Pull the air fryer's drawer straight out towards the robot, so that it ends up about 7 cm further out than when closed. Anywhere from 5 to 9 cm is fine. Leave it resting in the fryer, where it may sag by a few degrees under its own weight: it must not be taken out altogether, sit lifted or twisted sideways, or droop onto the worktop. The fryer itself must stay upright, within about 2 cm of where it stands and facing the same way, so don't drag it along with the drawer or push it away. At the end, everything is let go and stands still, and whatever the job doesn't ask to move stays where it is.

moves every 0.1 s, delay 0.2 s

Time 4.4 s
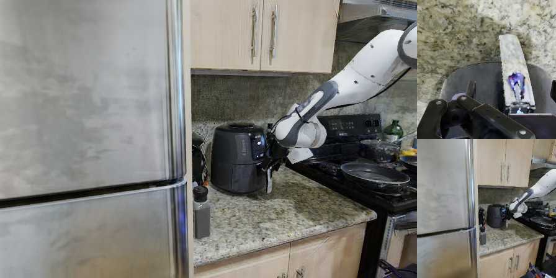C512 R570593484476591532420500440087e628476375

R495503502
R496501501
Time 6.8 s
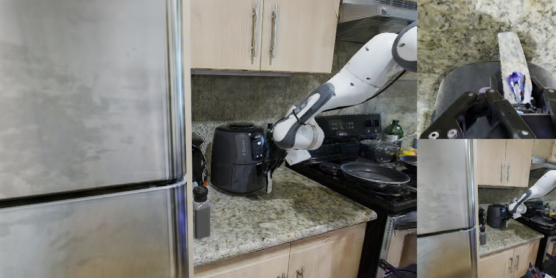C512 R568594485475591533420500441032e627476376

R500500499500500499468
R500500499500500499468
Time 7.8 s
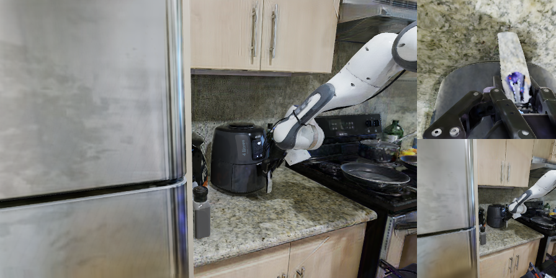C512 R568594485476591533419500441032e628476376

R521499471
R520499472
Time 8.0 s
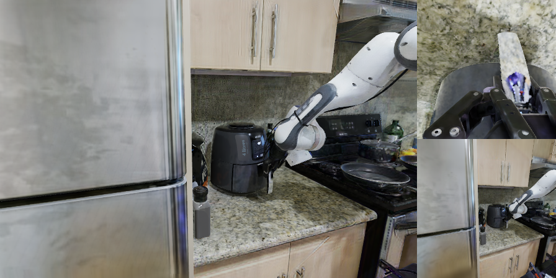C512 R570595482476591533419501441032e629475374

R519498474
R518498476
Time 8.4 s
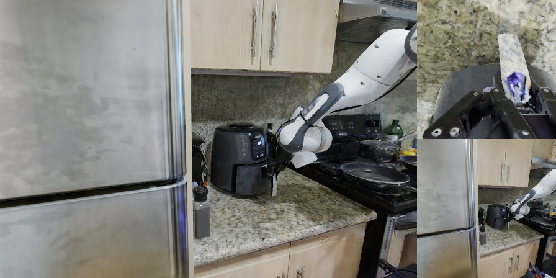C512 R573595478477592533419501441032e630474371

R514496482
R514495483
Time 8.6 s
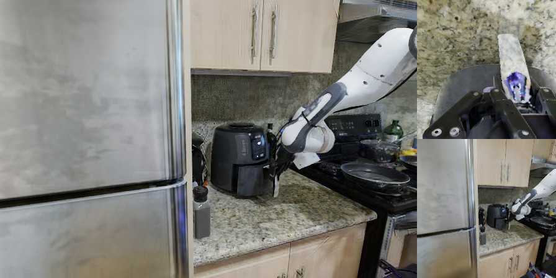C512 R575595476477592533419501441032e631474370

R513495484
R511495487
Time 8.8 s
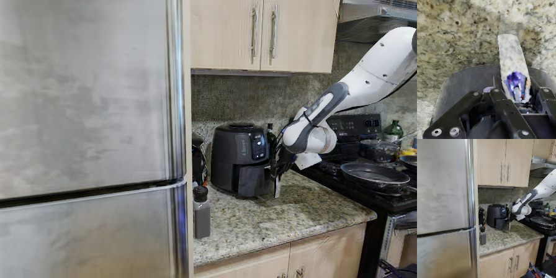C512 R576596475477592532419501441032e632473369

R509494489
R507494491
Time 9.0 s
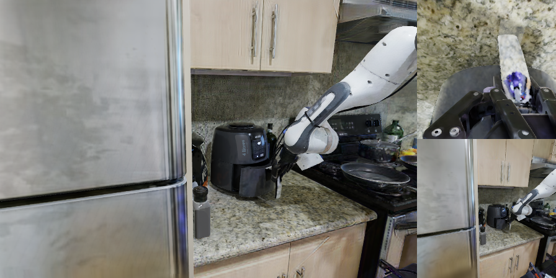C512 R576596474477592532419501441032e632473368

R507494492
R506494493
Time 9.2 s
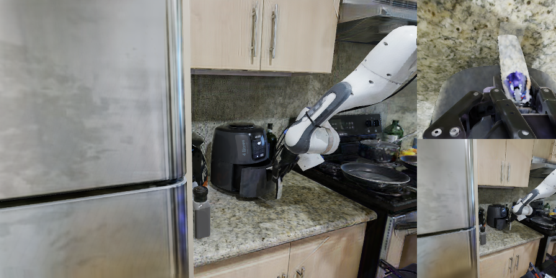C512 R577596473477592532419501441032e632473368

R506494493
R505494494
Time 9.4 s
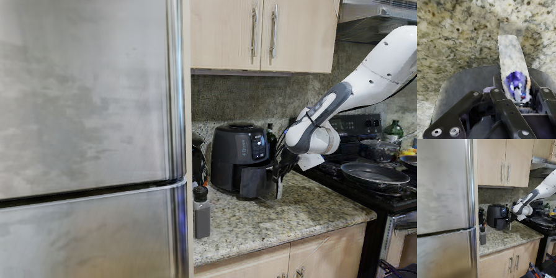C512 R577596473477592532419501441032e632473367

R504494496
R502494498
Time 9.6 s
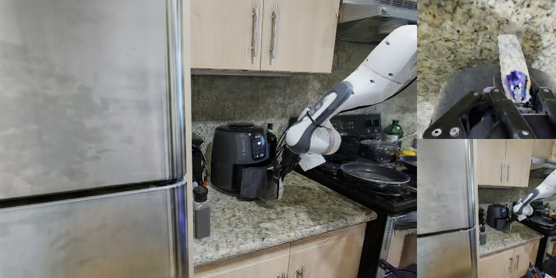C512 R578595472477592532420501440032e633473366

R500496501
R499497502
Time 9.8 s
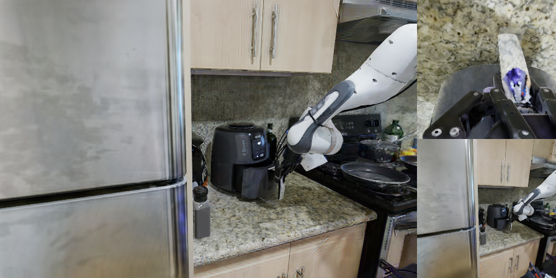C512 R579595471476592532420500440032e634472365

R499499503
R499500503
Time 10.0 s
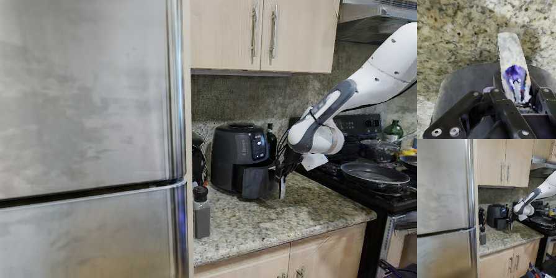C512 R579594471476591533420500441032e634472364

R499500503
R499500503
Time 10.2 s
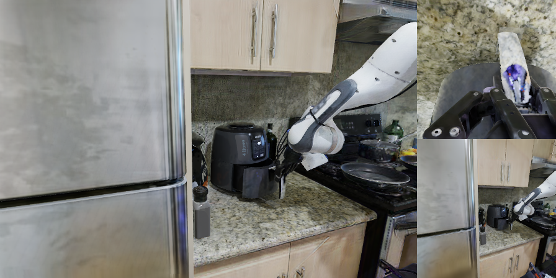C512 R579594471476591533420500441032e634472364

R499500503
R499500503
R499500503
R499500503
R499500503
R499500503500500500521
R499500503500500500521
R499500503500500500521
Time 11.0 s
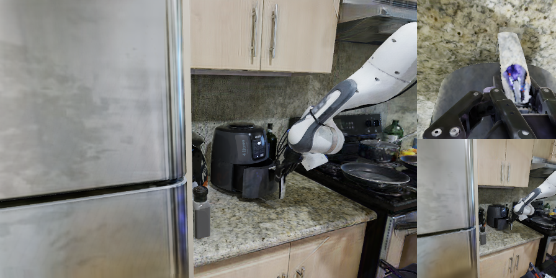C512 R579594471476591533420500441032e634472364

R500502501499500500514
R502506497498500500506
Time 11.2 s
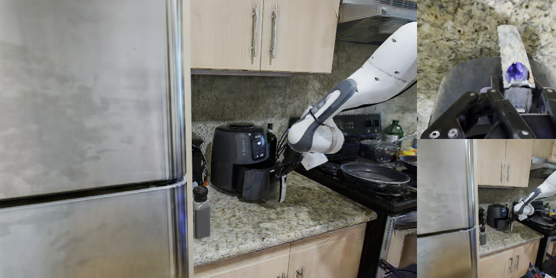C512 R578592472476591534420501441046e634472364

R502508495
R502508495
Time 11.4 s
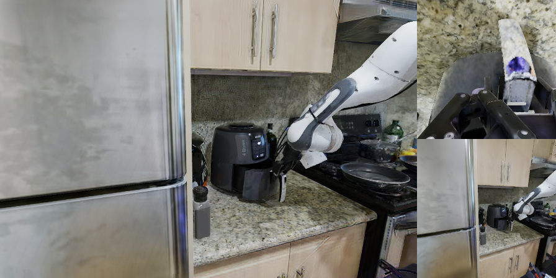C512 R578592473475591534419500441052e634472364

R501507495
R501505496
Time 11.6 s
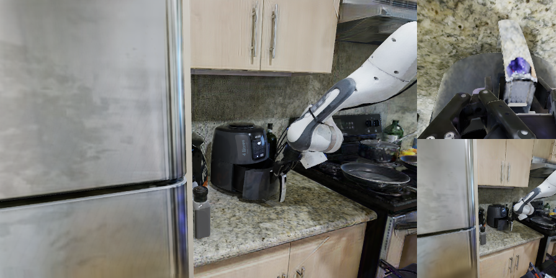C512 R578593473475591534419500441052e634472365

R501502496
R500500497
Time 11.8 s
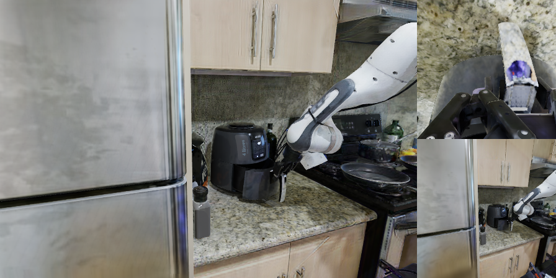C512 R578594472476591533419500441052e634472365

R500499498
R505476491500500500536
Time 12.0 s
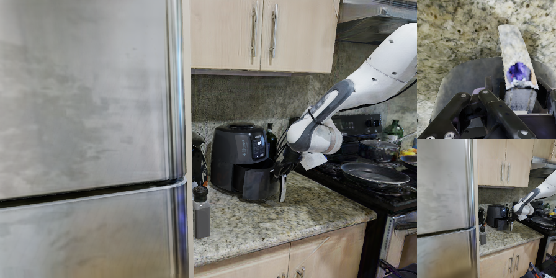C512 R578594472476591532420500441052e634473365

R511454484501500500536
R516432478501500500533
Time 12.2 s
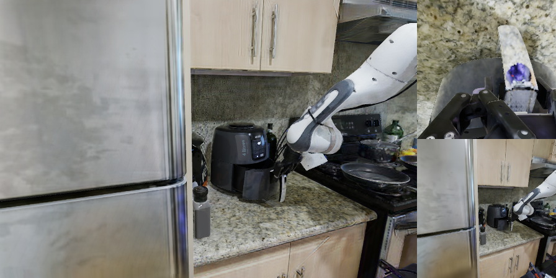C512 R578594472476592532420499441054e634472364

R521418473501501500525
R519437475501501500516
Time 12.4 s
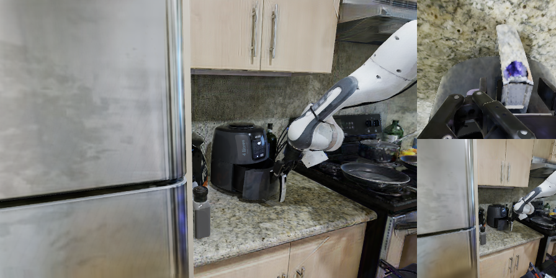C512 R579587471475592531420499440071e637471359

R515461481502502499508
R511485487
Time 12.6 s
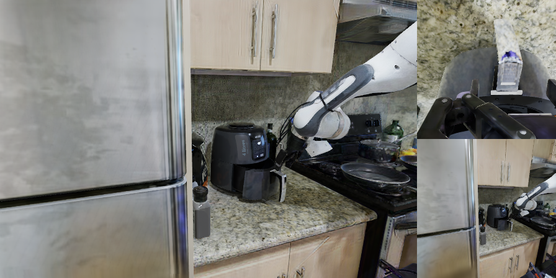C512 R581575468474591531421498439088e642471350

R508500493501502498500
R506503497500502498500
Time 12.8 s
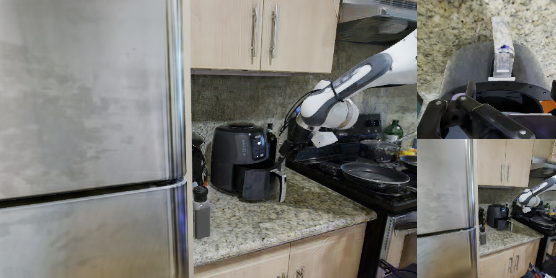C512 R582571465473591532421498439088e644471345

R505502500
R503499501
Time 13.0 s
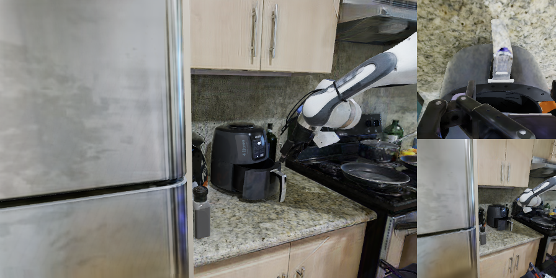C512 R583572464474591532421499439088e645471344

R502498501
R500498501
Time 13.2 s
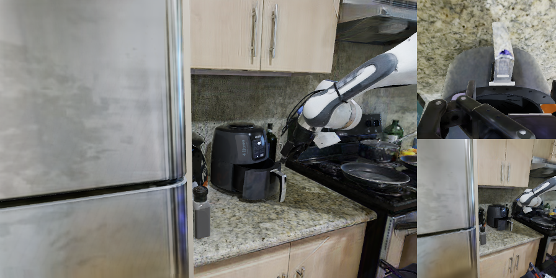C512 R584572464475591532420499440088e645471344

R499498500
R499498500
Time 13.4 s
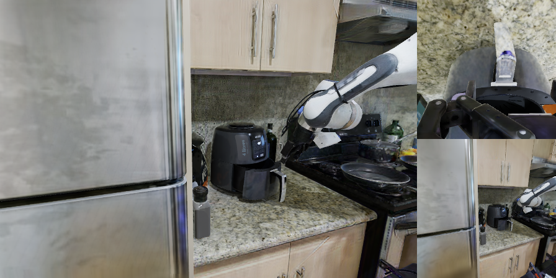C512 R584572464476591532420499440088e645471344

R499498500
hold
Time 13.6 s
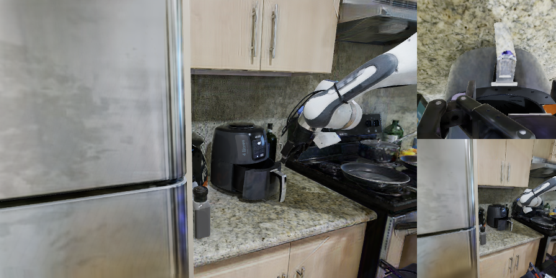C512 R584572464476591532420500440088e645471344

hold
hold
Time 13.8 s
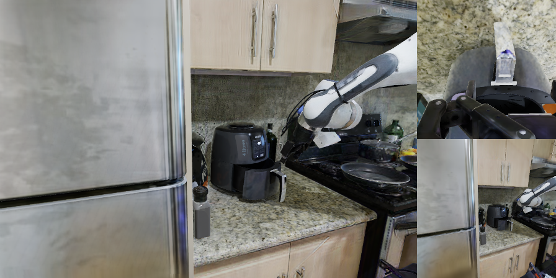C512 R584572464476591533420500440088e645471343

hold
hold
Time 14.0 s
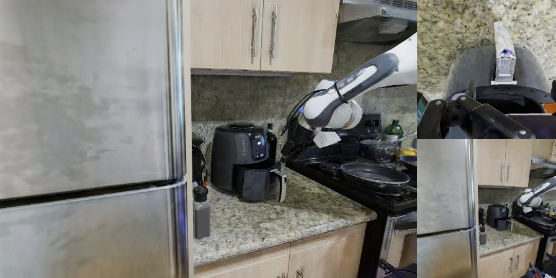C512 R584571464476591533420500440088e645471343

hold
hold
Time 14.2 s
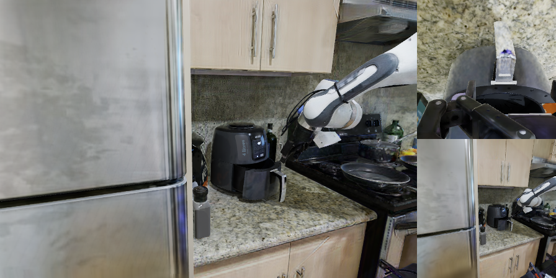C512 R584571464476591533420500440088e645471343

hold
hold
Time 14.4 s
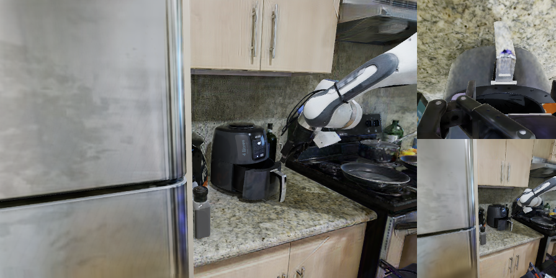C512 R584571464476591533420500440088e645471343

hold
hold
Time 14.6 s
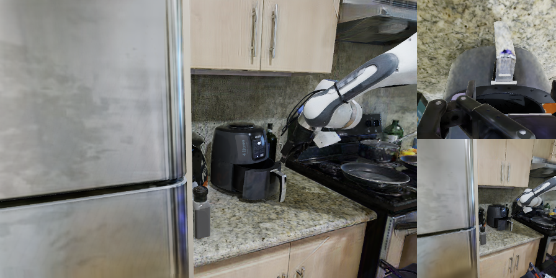C512 R584571464476591533420500440088e645471343

hold
hold
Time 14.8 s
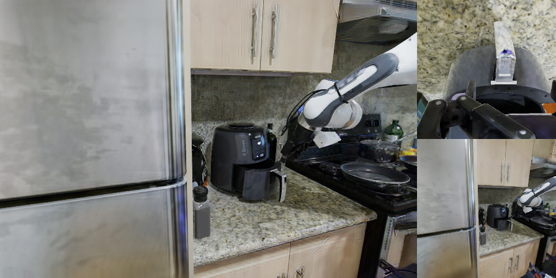C512 R584571464476591533420500440088e645471343

hold
hold
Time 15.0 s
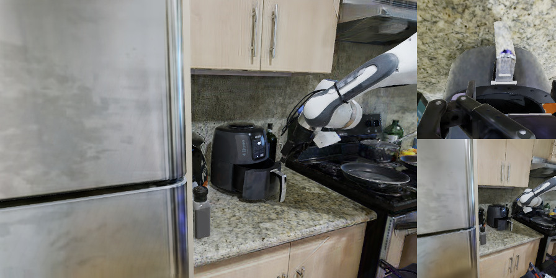C512 R584571464476591533420500440088e645471343

done
